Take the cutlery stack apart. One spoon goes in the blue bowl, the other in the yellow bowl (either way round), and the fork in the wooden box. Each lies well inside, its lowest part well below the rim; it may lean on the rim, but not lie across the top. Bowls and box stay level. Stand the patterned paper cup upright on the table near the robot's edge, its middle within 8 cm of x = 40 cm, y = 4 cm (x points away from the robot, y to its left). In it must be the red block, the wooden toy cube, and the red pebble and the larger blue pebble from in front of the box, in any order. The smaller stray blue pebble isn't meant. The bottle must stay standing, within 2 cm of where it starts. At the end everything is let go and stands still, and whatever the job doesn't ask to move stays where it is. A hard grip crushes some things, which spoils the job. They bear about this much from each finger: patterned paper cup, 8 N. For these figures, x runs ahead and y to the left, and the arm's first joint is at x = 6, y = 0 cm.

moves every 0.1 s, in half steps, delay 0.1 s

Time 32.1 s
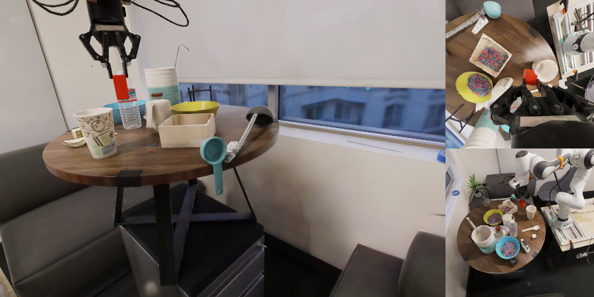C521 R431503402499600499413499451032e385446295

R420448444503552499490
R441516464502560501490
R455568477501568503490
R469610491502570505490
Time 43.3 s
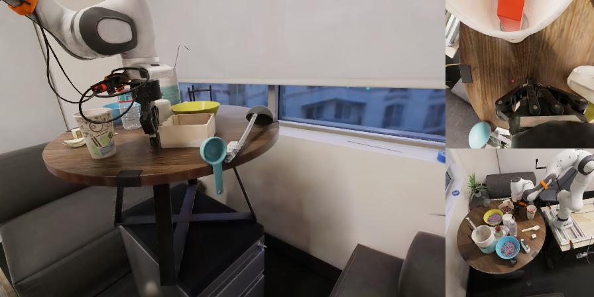C521 R450554405500600501490499599006e378441321

R493484495
R495466496
R493420495
R492376497498496499494
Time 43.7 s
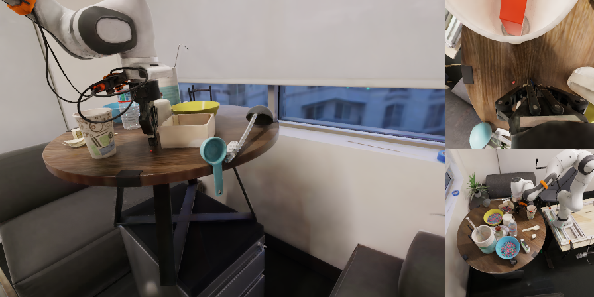C521 R449553404499600500489500599006e378441319

R479334493501492498494
R466312488501488496495
R444310478502486494494
R430318470500486494494
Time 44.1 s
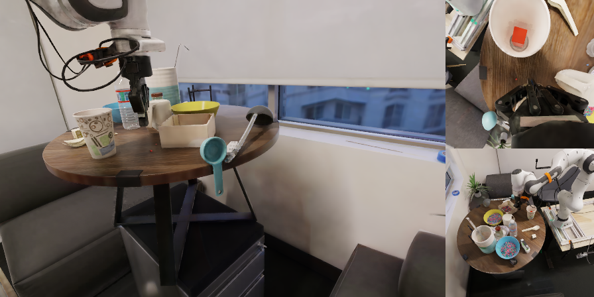C521 R444533402497600500485499599006e373441310

R409344463501486492495
R396366458499486491495
R389416460499488491494
R388460462499492491494
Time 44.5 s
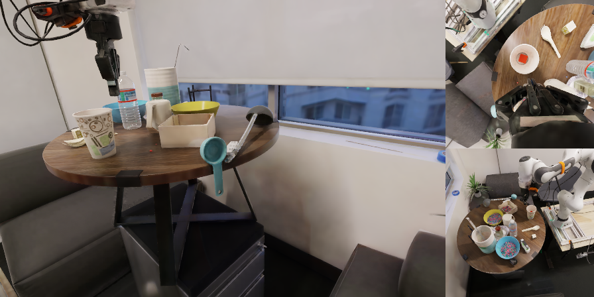C521 R431516398496600501477499597006e368443298

R417520470499496491494
R446562478498498493495
R477580487500500494494
R498582499503504492495
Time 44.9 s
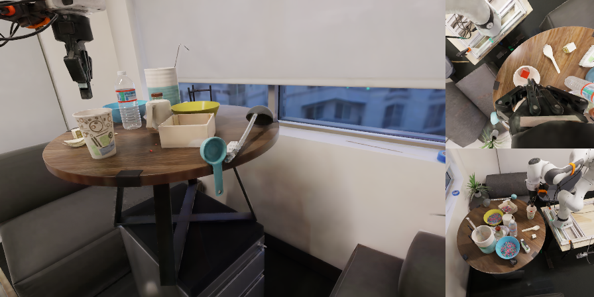C521 R417521392496600498470500596006e363447289

R509562505503504491494
R515540505503506491494
R519514507503506491494
R523496508503506491494
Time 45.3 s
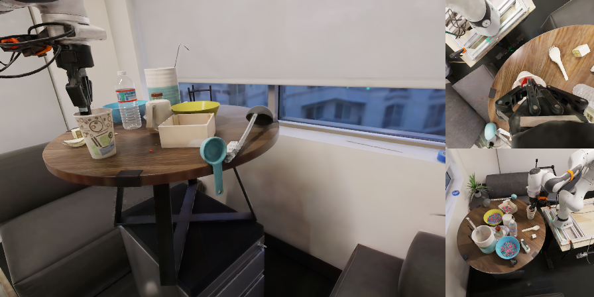C521 R415532392496600498469500595006e363447288

R523488508503506491494
R523486506503506491494
R523486506503506491495
R523484506503506491494
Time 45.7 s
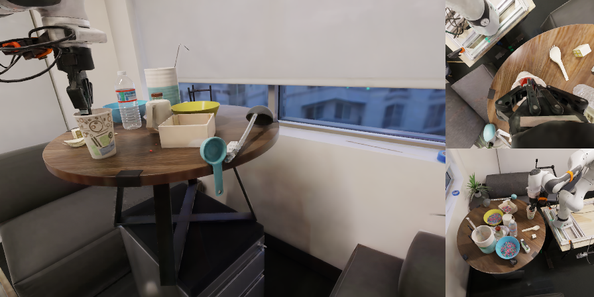C521 R415533392497600499470500595006e363447288

R519484505503506492494
R511486504502506494495
R507488505
R502490505
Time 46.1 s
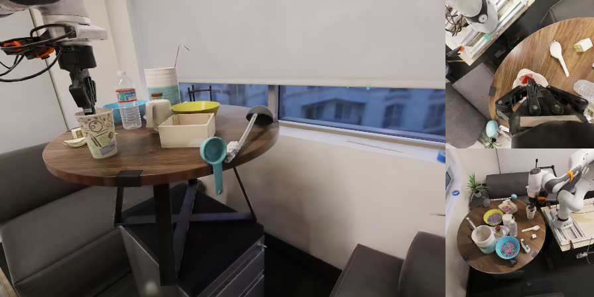C521 R418531393499600500472499596006e363447288

R501494504
R499496502
hold
hold
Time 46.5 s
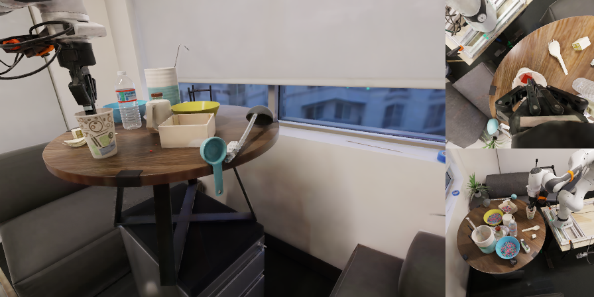C521 R418530393500600501473499596006e362447287

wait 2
R501500496
R502498494
R502498494497498501514
R499498496497498501512
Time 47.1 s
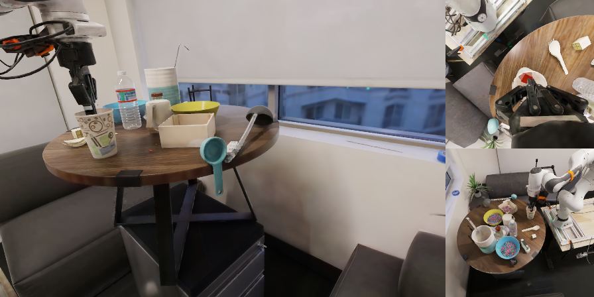C521 R418530393500600501473499596006e362447288

R499498496497498501511
R499498496
R499498496
R498500495
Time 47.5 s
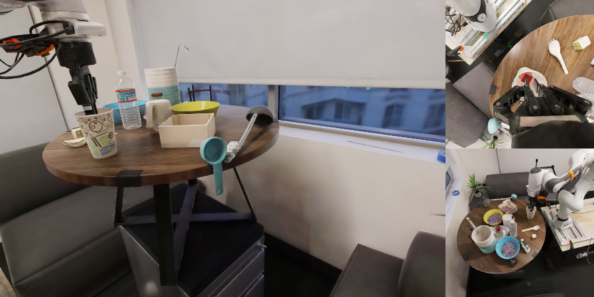C521 R418530393500600501473499596018e362447288

R499500496
hold
hold
hold
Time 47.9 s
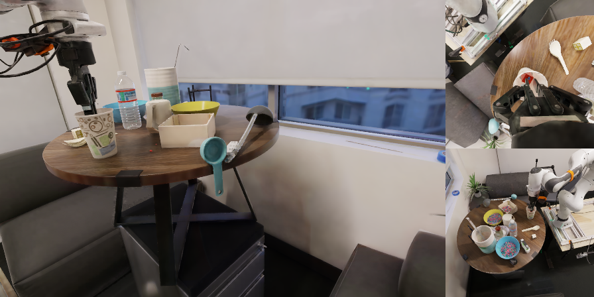C521 R418530392500600500473500596018e362447288

hold
R500482500
R499464502
R511446504
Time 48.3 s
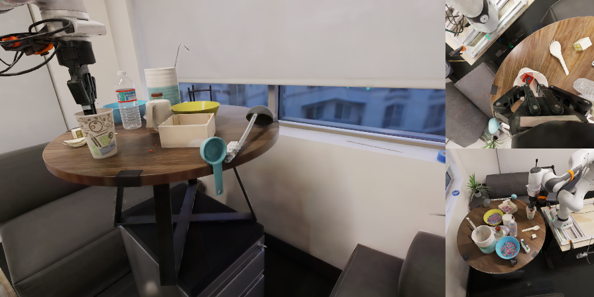C521 R418529392500600499472501596018e362447288

R523438508
R564438517
R604442523
R630458517499500502509
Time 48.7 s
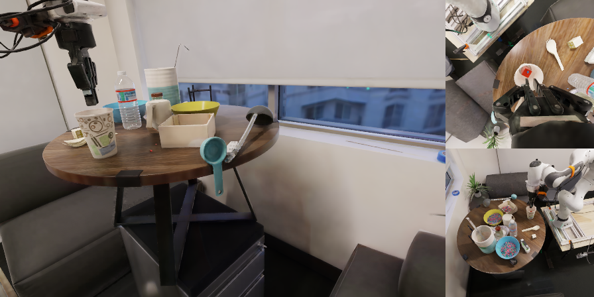C521 R424519393501600501472500596018e363446290

R640472512499502504509
R614518497497502503506
R585558484
R558608487
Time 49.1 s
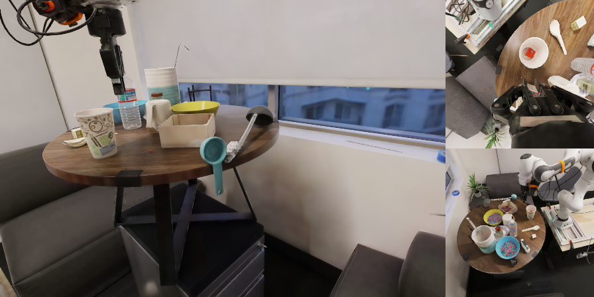C521 R441518392500600499473501596026e368443299

R543642499
R530652505
R523650506
R521630507
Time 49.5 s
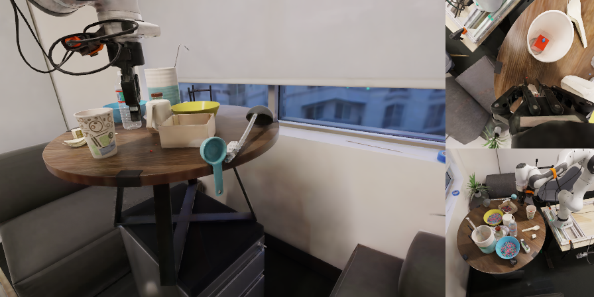C521 R447538392499600497472502596026e371441306

R519612507505500498500
R515582505507500498500
R512556507507500498500
R508536507507502498500
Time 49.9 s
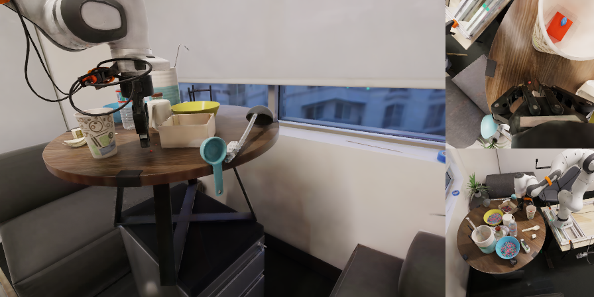C521 R449550392499600496472504596026e375441312

R504526508509502499500
R502518507509502499500
R500514506509502499500
R500510506509502499500
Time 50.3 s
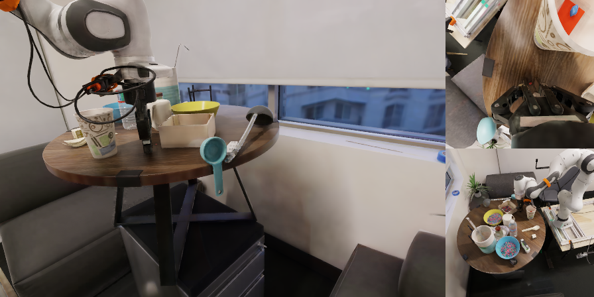C521 R450554392500600496471504596026e376441314

R500508506509502499500
R498508506509502499500
R498508506509502499500
R497508503508502501500
R495504502506502500500
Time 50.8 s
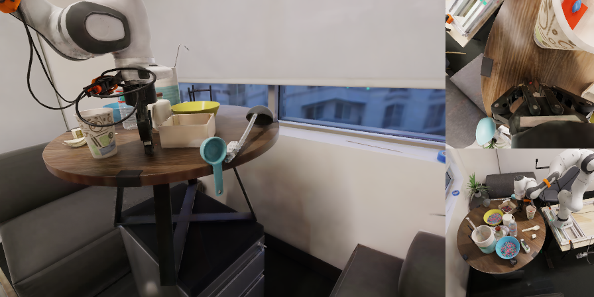C521 R450554393501600497472503596026e376441314

R494504500
R492504499
R492504499
R492504499
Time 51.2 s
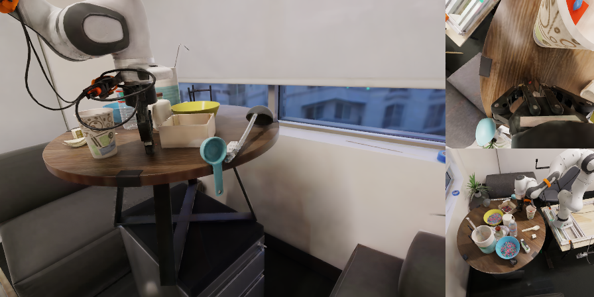C521 R451554393501600500472500596026e375441313

R492504499
R494504500
R494504498
R494504498
R494504498
R494502498
R496502499
R496502499499500502474
R496502499499500502474
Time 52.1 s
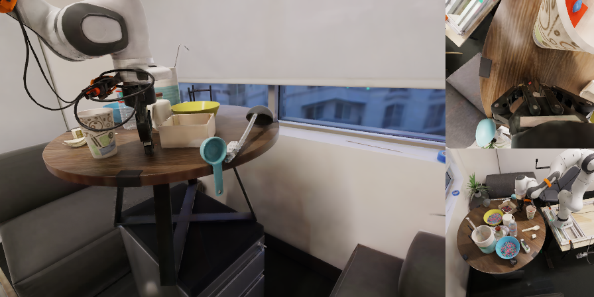C521 R450554393501600500472500596023e375441313

R496502499499500502477
R498502499497500501486
R500502500497498501495
hold
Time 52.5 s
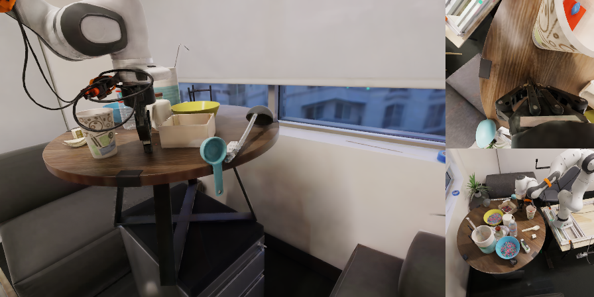C521 R450554393500600501473499596005e375441312

hold
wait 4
R500480500
R500458500
R500404500497496501496
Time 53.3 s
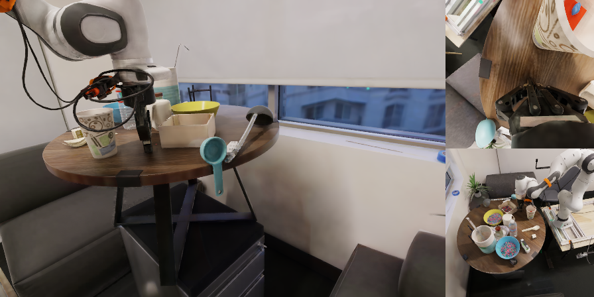C521 R449554393500600501472499596005e375441312

R499350502498494499496
R488306504501484498496
R474284501501478496496
R444292495501466496496
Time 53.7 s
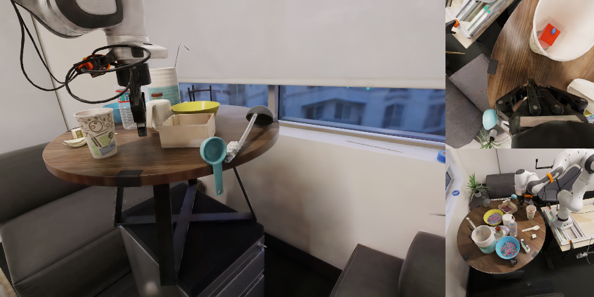C521 R447539393498600499468500595005e372441307

R421308490501458496496
R400364487501464496496
R388412485501474496496
R392480482499482496496
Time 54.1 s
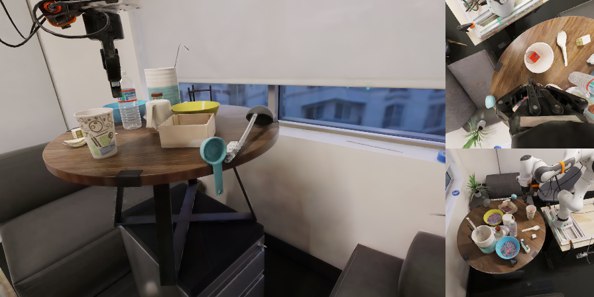C521 R433515393499600500449499586005e366444295

R399530480499486496496
R434566483499492497496
R465580490501496496496
R492566497506500496496
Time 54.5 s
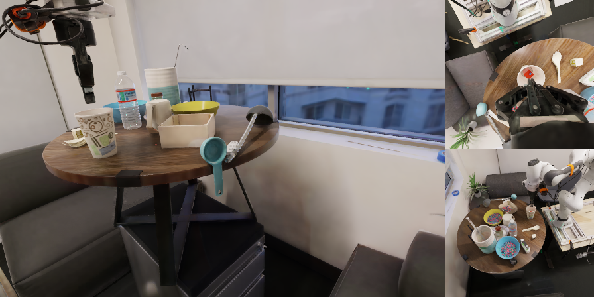C521 R419524390497600497442501581005e363446289

R506550502506502494496
R512518502506504494496
R518496502506504494496
R520482503505504493496
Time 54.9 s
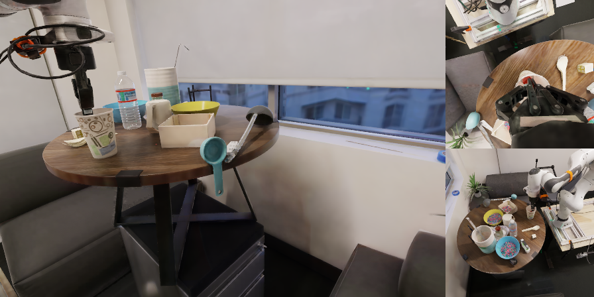C521 R417533390497600497441500581005e362447288

R522476504505504493496
R522476504505504493496
R522476504505504493496
R520478503505504493496
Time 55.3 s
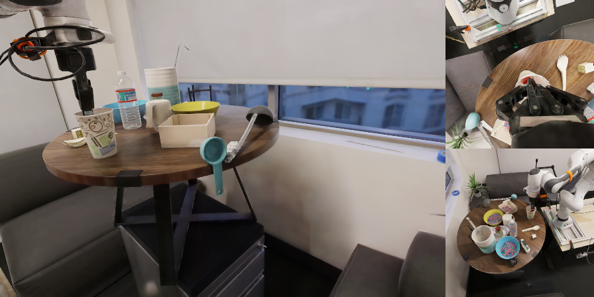C521 R418532390497600499441499581005e362447288

R517482500502504494496
R513488500
R508496501
R504500499
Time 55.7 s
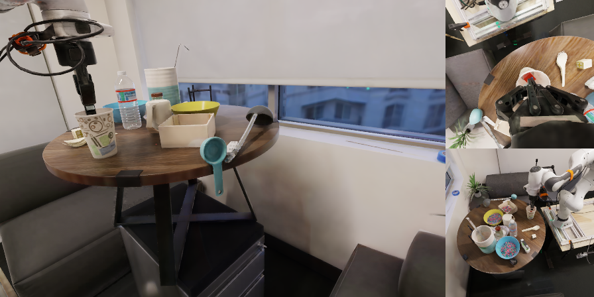C521 R420530390500600501443499582005e362447287

hold
hold
hold
hold
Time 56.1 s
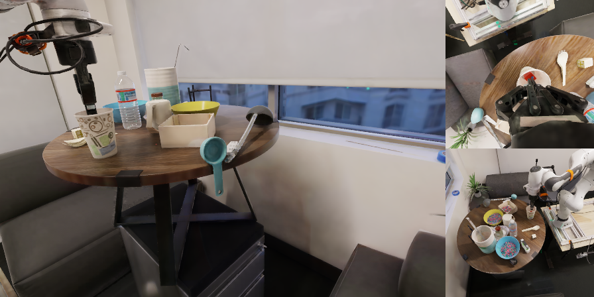C521 R420530390500600500443500582005e362447287

hold
hold
hold
hold
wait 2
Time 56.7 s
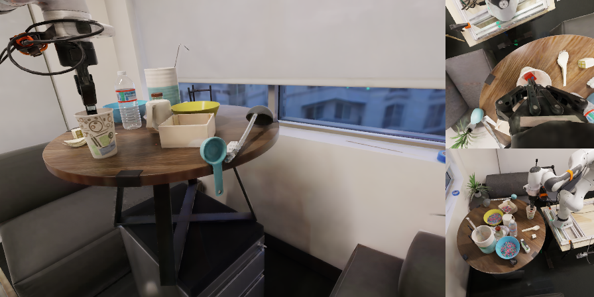C521 R420530390500600500443500582005e362447287

hold
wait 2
R496500499500500500514
R496500499500500500513
R496500499500500500512
